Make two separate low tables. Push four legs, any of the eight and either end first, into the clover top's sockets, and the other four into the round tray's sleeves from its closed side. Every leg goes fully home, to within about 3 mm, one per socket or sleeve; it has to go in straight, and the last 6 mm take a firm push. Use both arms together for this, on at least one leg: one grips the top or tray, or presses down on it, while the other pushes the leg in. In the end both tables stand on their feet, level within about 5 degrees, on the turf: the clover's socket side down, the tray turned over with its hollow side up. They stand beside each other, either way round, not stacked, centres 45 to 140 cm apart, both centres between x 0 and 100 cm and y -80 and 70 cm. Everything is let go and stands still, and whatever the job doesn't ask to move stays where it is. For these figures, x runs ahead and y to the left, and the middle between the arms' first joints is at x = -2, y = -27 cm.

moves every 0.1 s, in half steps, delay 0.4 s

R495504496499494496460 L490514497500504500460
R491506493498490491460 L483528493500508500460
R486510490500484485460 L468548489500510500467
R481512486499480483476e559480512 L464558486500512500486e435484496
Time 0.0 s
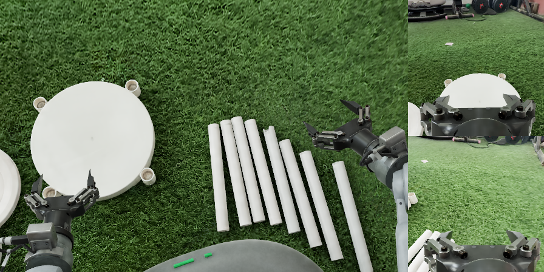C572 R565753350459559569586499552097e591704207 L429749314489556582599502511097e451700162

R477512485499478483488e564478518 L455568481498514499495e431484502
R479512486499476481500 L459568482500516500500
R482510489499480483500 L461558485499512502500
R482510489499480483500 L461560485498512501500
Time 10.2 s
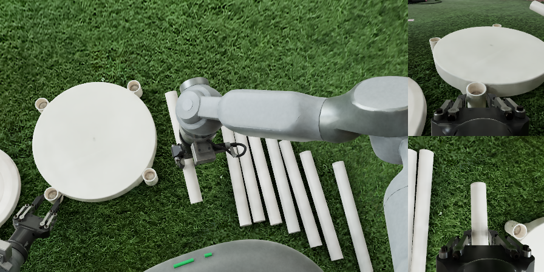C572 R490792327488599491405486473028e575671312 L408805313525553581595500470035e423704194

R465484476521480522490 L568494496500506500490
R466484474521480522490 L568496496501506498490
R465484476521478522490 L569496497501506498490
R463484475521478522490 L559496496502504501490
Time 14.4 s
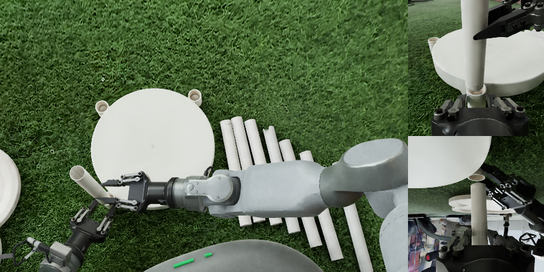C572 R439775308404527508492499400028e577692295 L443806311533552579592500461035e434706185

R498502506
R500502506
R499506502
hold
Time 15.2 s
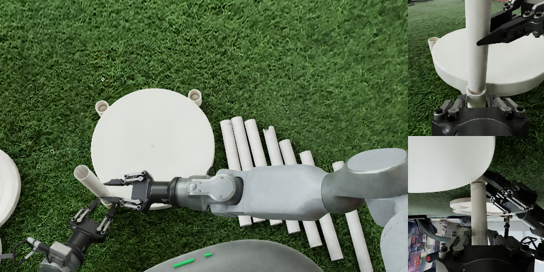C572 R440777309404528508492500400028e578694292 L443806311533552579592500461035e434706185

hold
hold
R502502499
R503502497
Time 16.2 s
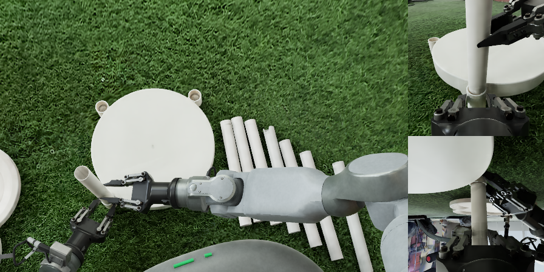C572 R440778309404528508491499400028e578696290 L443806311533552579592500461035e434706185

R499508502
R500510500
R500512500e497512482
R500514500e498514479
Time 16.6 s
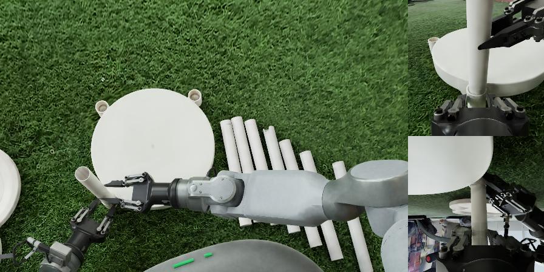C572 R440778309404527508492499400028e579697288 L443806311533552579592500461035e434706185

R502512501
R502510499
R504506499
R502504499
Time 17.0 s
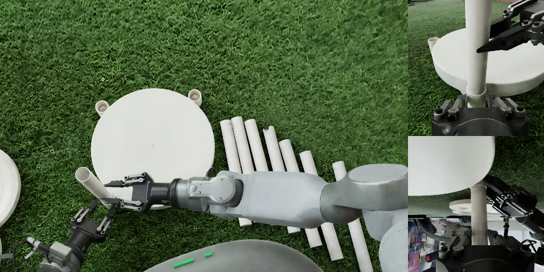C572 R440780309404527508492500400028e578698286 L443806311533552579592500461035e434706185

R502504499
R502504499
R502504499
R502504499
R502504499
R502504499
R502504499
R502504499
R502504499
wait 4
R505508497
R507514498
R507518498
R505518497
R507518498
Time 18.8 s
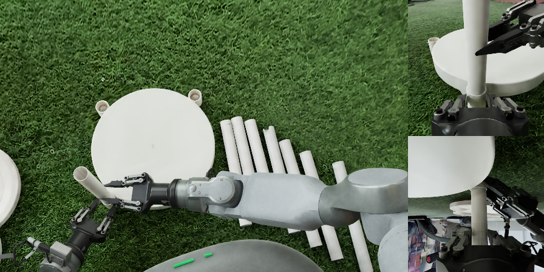C572 R440780309404527508491499400028e577699285 L443806311533552579592500461035e434706185

R507520496e498512479
R507516496e501512482
R507512498
R505508497
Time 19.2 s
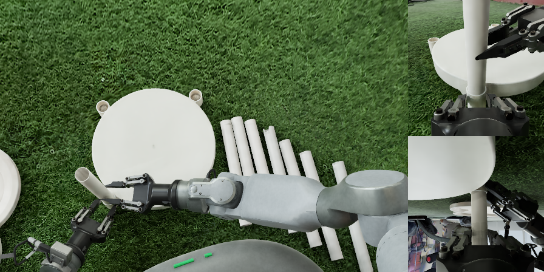C572 R440782309404526508491500400028e576700284 L443806311533552578592500461035e434706185

R505508497
R505508497
R505508497
R505508497
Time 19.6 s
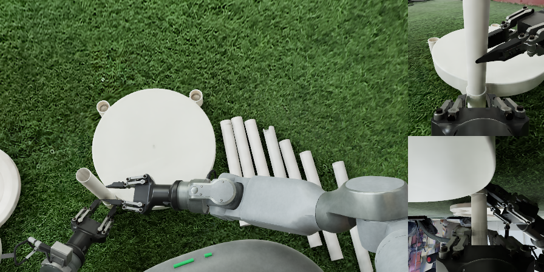C572 R440783309404526508491500400028e576701282 L443806311534552578592500461035e434706185

R505508497
R505508497
R505508497
R505508497
R505508497
R505508497
R502504499 L500500500
R499500502
R500500500499498498516
R502500501499500498516
R500500500500500500514
R494490500
R492490500
R492490500
R492490500
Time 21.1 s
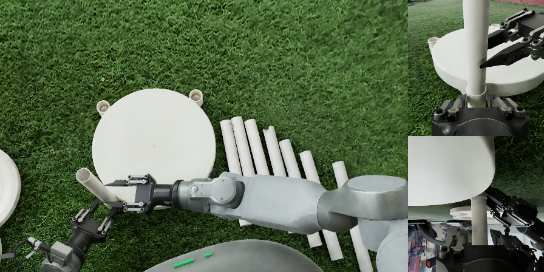C572 R442785309405529508491499400041e577701282 L443806311533552578592500461035e434706185

R515488500
R535484500
R563488503499502498500
R575488500495504495500e579486485
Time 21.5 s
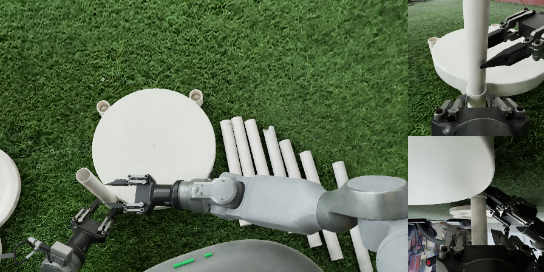C572 R441784309404528508492499400043e577701282 L443806311533552578592500461035e434706185

R556492501497504495500e559492481
R544494512491512489500
R544498521483518481500
R549496518481520480500
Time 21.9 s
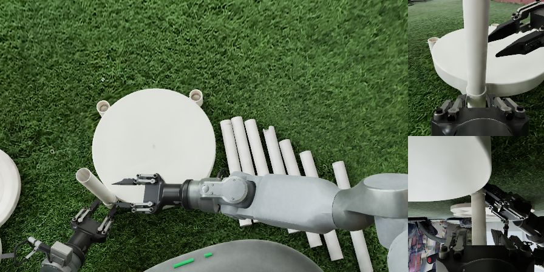C572 R449781308404529508491498400043e585699282 L443806311533552578592500461035e434706185

R548496520481520478500
R550498516479520478500
R547496517481520480500
R549498518481520478500
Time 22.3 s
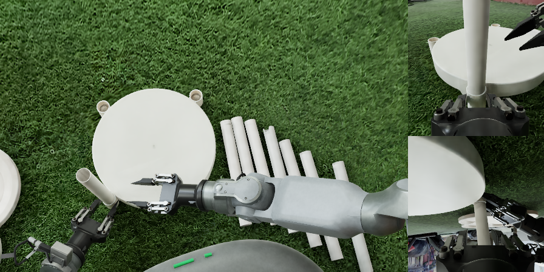C572 R459782310409540513482490402043e596696280 L443806311533552578592500461035e434706185

R547498517479520478500
R544496521481520478500
R545496523481520478500
R545496523481520478500
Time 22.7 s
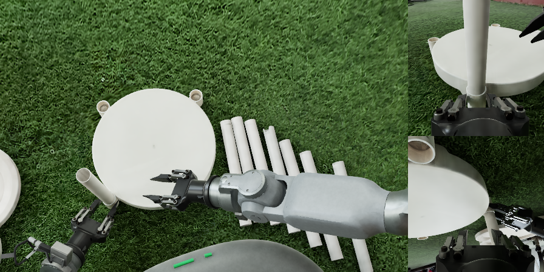C572 R469784313420558518465480408043e604692280 L443806311533552578592500461035e434706185

R545496525481520478500
R544496523481520478500
R545496525483522479500
R543496524483522481500
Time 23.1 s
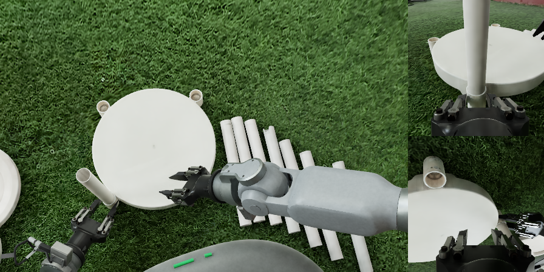C572 R479785315435574518448474418043e607690280 L443806311533552578592500461035e434706185

R542498522481520480500
R542498522479520478500e485488531
R541498526481520478500e482482541
R545502523482518476500
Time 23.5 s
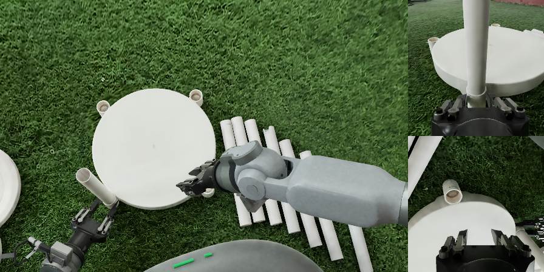C572 R490786318451586515432474431043e607689281 L443806311533552578592500461035e434706185

R548508513480520476500
R542502522481522478500e477484539
R541500524481520478500e476472549
R552506523482518476500
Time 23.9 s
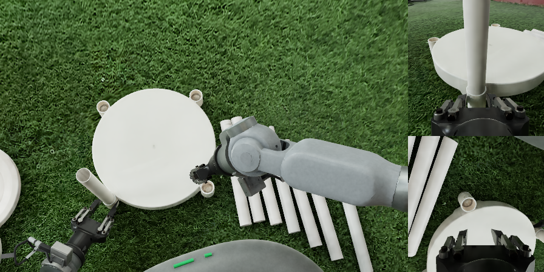C572 R499786321468595507419477446043e604687286 L443806311533552578592500461035e434706185

R550510516480520476500
R547506519480520476500e465476544
R541502524481520478500e463468550
R533506517492512485500
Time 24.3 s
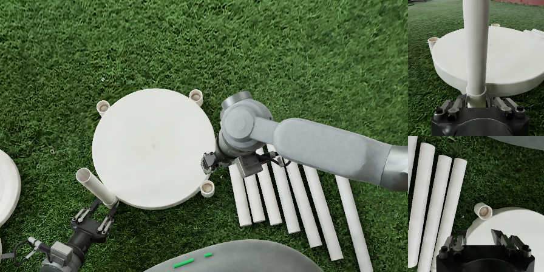C572 R509787324485599495409484462043e600684293 L443806311533552578592500461035e434706185

R525518507493508488500
R522520504491508489500e472482527
R520518510491508489500e472474532
R518518509496504493500
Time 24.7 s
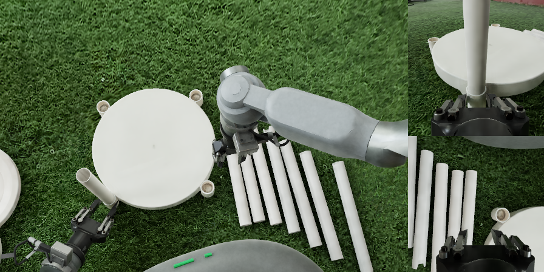C572 R518787327499598483403494476043e593680300 L443806311533552578592500461035e434706185

R508520502
R502518501
R501518498e489486516
R501516498e488480520
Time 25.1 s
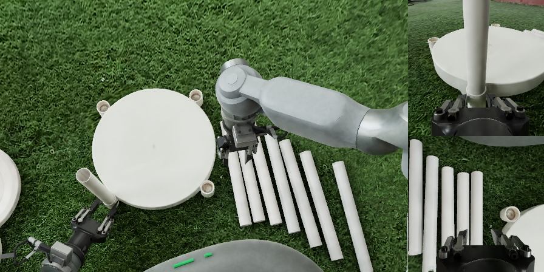C572 R521791328504597477402500481043e589678304 L443806311533552578592500461035e434706185

R508516502
R506512500
R502506501
Re494492507
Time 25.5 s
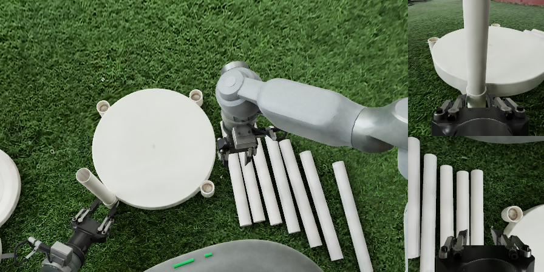C572 R521794328504597476402500482043e587677305 L443806311533552578592500461035e434706185

Re496492507
hold
hold
hold
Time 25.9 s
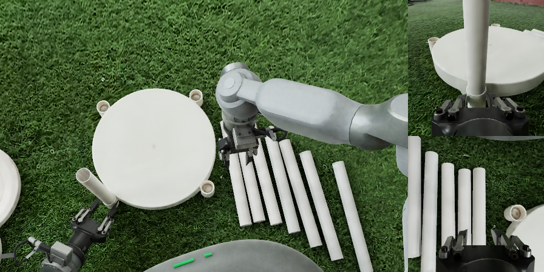C572 R522796328504597476402500482043e586676307 L443806311533552578592500461035e434706185

hold
R494520500501502498500
R489538501
R493530496
R499524496
R500528500500502500500e480494511
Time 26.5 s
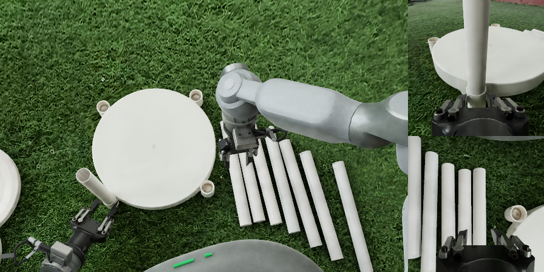C572 R522797328505597477402501482043e585675307 L443806311533552578592500461035e434706185

R501522496e482488514
R508516502
R504516501
R502518499
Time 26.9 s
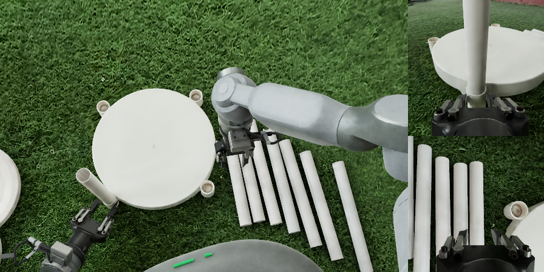C572 R520802328504597477401500483043e581677307 L443806311533552578592500461035e434706185

R503518497e483494508
R502514499e485488510
R505512504
R504514501
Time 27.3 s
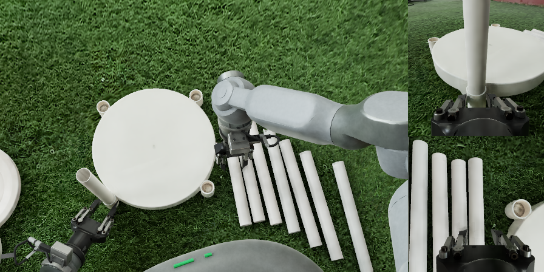C572 R520806329505597477401501484043e578677308 L443806311533552578592500461035e434706185

R502514499
R503508497500500500460
R502504499500498500460e494492507
R502502499500498500469e494490507
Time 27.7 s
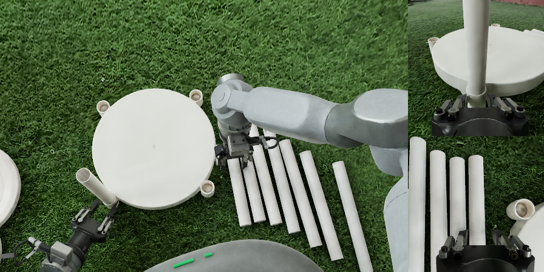C572 R520809329505597477401501484043e576676309 L443806311533552578592500461035e434706185

R504502499501500498473
R504500499501500498473
R502500499500500500473
hold
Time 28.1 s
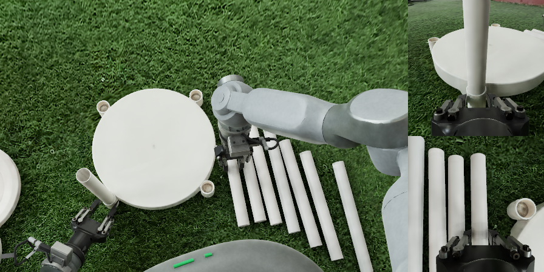C572 R520810328504597477401500484028e575676309 L443806311533552578592500461035e434706185

hold
hold
hold
R502480499
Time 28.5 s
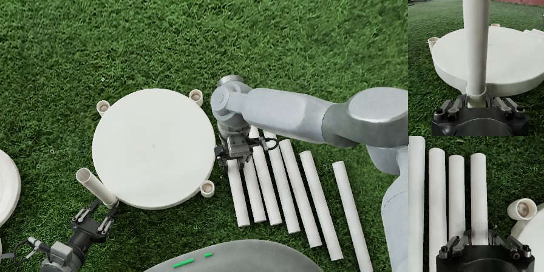C572 R520810328505597477401501483028e574676310 L443806311533552578592500461035e434706185

R502460501
R493436509502498501490
R485422508503498503490
R459426520515492513490
R442436529524488519490e531454517
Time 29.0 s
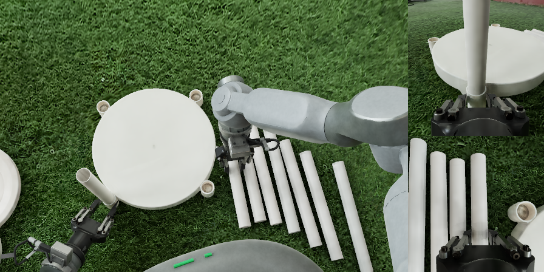C572 R521808327505597477401501483028e576674310 L443806311533552578592500461035e434706185

R430442528525486522490e521460514
R434448529526484520490
R433452525526484520490
R432450529528484520490
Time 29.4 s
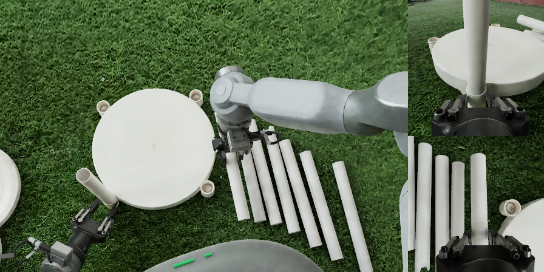C572 R516795331501599484402498480028e583667313 L443806311533552578592500461035e434706185

R432448529528486520490
R432448529526486520490
R432450529526484520490
R431452531528484520490
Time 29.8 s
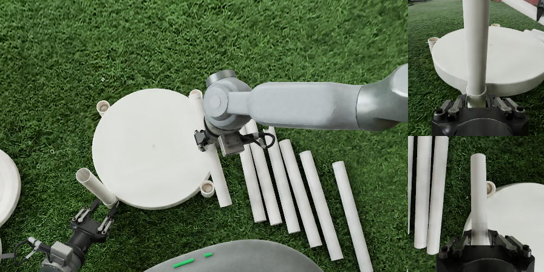C572 R503785338488599503406490468028e586661315 L443806311533552578592500461035e434706185

R436458528526486520490e505506495
R439462526524486519490e502510494
R457474519515492513490
R455476521517492513490
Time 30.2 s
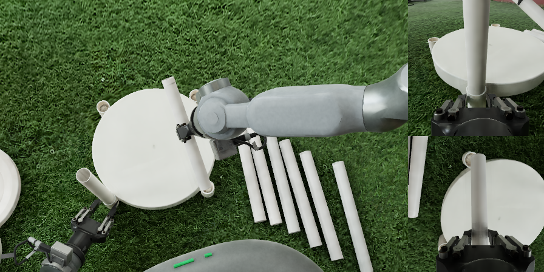C572 R489775344473594521412484455028e588659315 L443806311533552578592500461035e434706185

R441470527522488517490
R459482513513492512490
R458484517515492513490
R442480528524488517490
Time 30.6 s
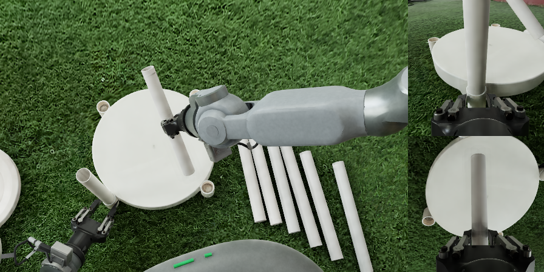C572 R478768350460586532418483445028e588660315 L443806311533552578592500461035e434706185

R458488515516492511490
R460490516516492511490
R442482529524488517490
R462492516514492510490
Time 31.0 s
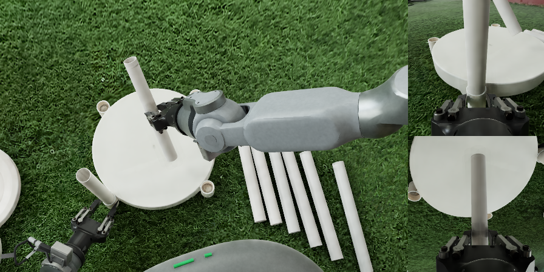C572 R468763355449576540424482437028e586662315 L443806311533552578592500461035e434706185

R462494516514492510490
R442484528524488517490
R460494518516492511490
R460494518516492511490
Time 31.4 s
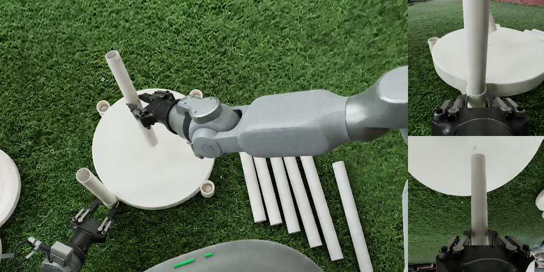C572 R459761359439564546431485430028e582664315 L443806311533552578592500461035e434706185

R442482529524488517490
R462494518516492509490
R461494520516492509490
R444482528522488517490e459536482
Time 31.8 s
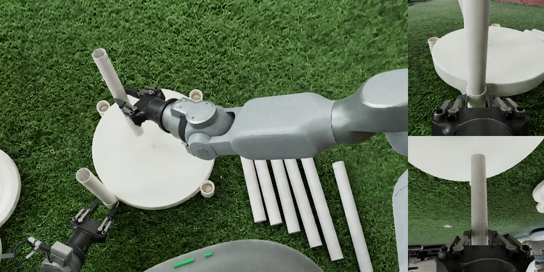C572 R450758362430552549437488423028e577667314 L443806311533552578592500461035e434706185

R461492520514492510490e469532483
R467492522512496510490
R459484526517494513490
R469494516512496508490
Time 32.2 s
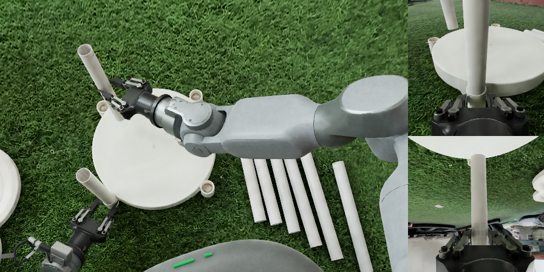C572 R441755367422538549445494417028e571671313 L443806311533552578592500461035e434706185

R482510512505498504490
R490518507e484532477
R494522507501500502490e487534473
R495508509
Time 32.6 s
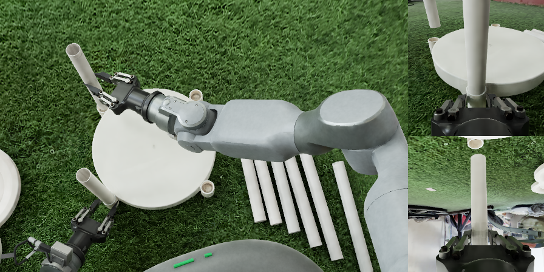C572 R434754370417527548449498414028e564677309 L443806311533552578592500461035e434706185

R497502510
R496506505
R497510503
R497510503e495522482
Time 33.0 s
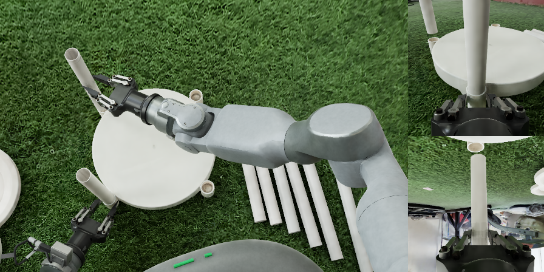C572 R432759370416525547451499413028e560682306 L443806311533552578592500461035e434706185

R497510503e495524480
R498504506
R498496508
R497494503
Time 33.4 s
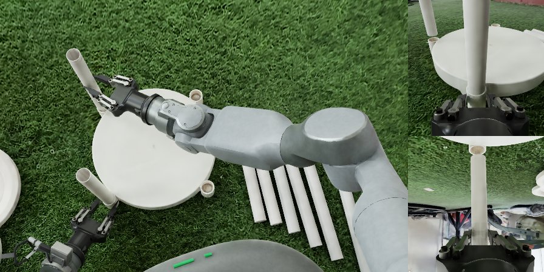C572 R432761371416525547451500413028e559684304 L443806311533552578592500461035e434706185

R497494503
R497494503
R497494503
R498496501
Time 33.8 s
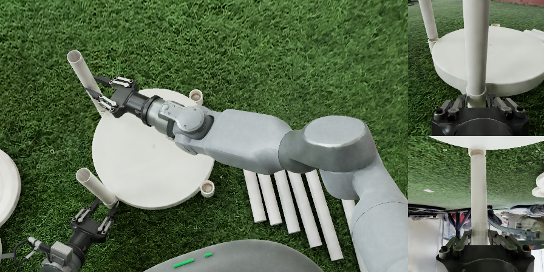C572 R432762371416525548451499413028e558686302 L443806311533552578592500461035e434706185

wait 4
R502502501
R504506499502500501490
R504508499
R505514497
R502510499e498514485
R502510499e500516485
R503504503
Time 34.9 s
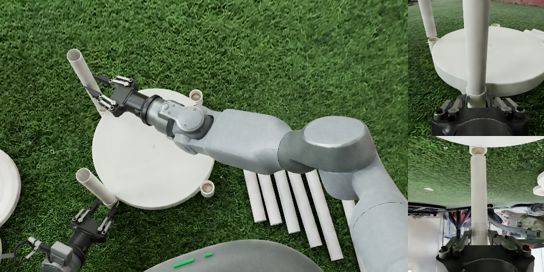C572 R432762371416524548450500413028e558687302 L443806311533552578592500461035e434706185

hold
hold
hold
R501506498
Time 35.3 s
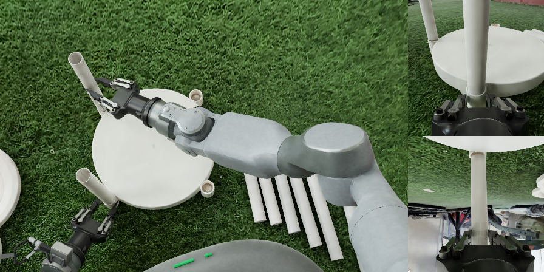C572 R432763371416524548451500413028e558689300 L443806311533552578592500461035e434706185

R501508498
R501506498
hold
R500504500
R500506500e499512487
